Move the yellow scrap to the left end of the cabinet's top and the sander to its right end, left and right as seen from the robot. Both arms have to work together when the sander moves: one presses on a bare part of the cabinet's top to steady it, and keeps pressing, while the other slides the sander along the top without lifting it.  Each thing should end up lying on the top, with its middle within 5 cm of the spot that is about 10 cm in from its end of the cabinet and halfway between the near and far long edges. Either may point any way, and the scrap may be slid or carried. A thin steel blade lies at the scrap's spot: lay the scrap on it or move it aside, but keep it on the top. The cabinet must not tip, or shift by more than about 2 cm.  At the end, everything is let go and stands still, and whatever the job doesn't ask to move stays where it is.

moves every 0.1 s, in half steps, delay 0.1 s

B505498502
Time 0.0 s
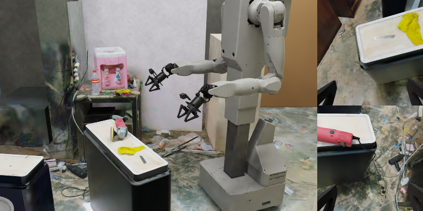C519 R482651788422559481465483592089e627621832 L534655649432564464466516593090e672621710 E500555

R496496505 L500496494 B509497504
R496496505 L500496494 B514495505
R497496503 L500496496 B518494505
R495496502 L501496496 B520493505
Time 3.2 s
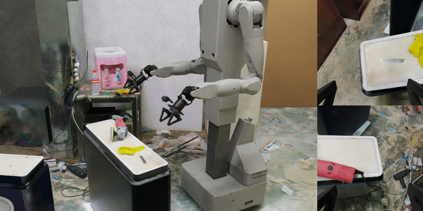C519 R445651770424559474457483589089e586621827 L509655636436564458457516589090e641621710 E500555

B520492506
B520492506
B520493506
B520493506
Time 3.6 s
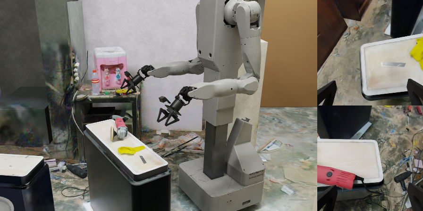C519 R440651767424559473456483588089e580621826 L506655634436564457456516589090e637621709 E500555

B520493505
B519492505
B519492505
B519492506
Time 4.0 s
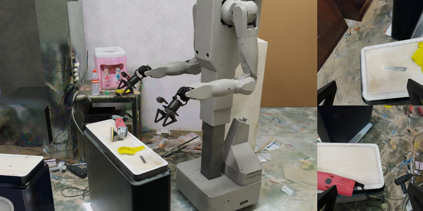C519 R435651765425559472455483588089e575621825 L502655632437564456455516588090e632621709 E500555

B520492506
B520493506
B520493506
B520493505
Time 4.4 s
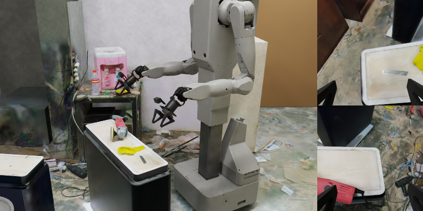C519 R430651762425559471454483587089e569621824 L499655631437564455454516587090e628621709 E500555

B520492505
B520492506
B520492506
B520492506
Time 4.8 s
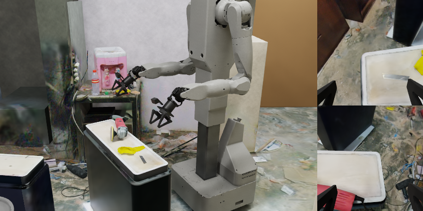C519 R426651759425559470453483586089e563621823 L496655629438564455453516587090e624621708 E500555

B520492505
B519492505
B519492505
B519493506
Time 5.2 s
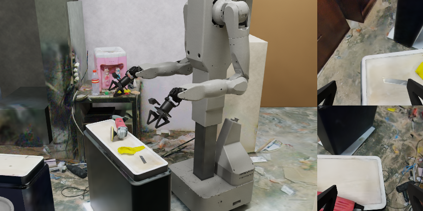C519 R421651756426559469452483586089e558621822 L492655627438564454452516586090e620621708 E500555

B520493506
B520493506
B520492506
B520492506
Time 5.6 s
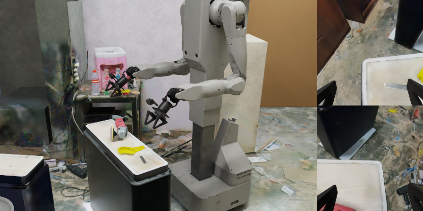C519 R416651753426559469450483585089e552621821 L489655625439564453451516586090e616621707 E500555

B520492505
B520492505
B520492505
B519492506
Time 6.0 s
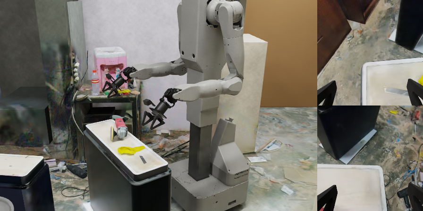C519 R411651750426559468450483585089e547621819 L486655623439564453450516585090e611621707 E500555

B519493506
B519493506
B520493506
B520492505
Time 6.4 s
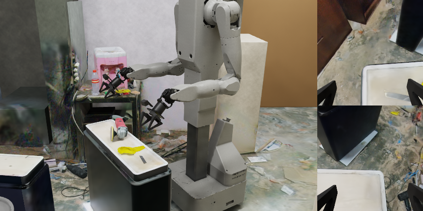C519 R407651747427559467448483584089e541621818 L483655620440564452449516585090e607621706 E500555

B520492505
B520492506
B520492506
B519492506
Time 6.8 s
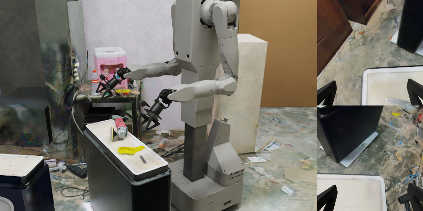C519 R402651744427559466447483583089e536621817 L480655618440564451448516584090e603621706 E500555

B519492505
B519492505
B520492505
B520493506
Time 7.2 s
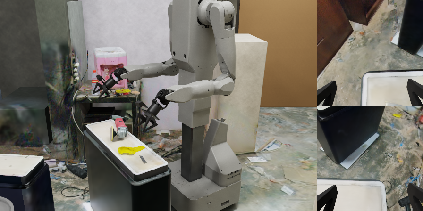C519 R397651741428559465447483583089e530621815 L477655616441564450447516583090e599621705 E500555

B520493506
B520493506
B519492506
B515493504
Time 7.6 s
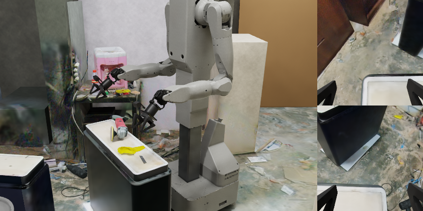C519 R393651738428559464445483582089e525621813 L474655614442564450446516583090e595621704 E500555

B510495502
B506497501
hold
hold
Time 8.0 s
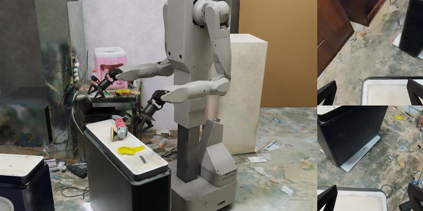C519 R390651736428559464445483582089e522621813 L472655613442564449446516582090e592621704 E500555

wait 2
L503512521504506498500
L506524542506514494500
L511536560508518491500
L520544565509518489500
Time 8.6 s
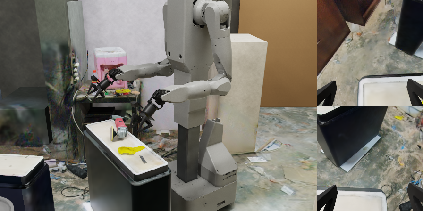C519 R390651736428559464445483582089e521621813 L471656618440565454451515586090e595621703 E500555

L519540558510516492500
L518538557510518492500
L517536559508520491500
L516534556508518491500
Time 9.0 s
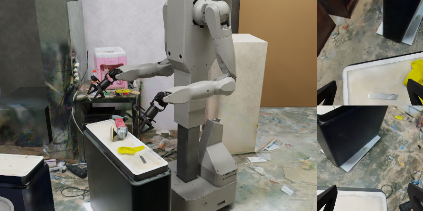C519 R390651736428559464445483582089e521621813 L474664630438572467463511592090e602620703 E500555

L517536554508516491500
L517538559508518491500
L515536558508518491500
L517536551508516491500
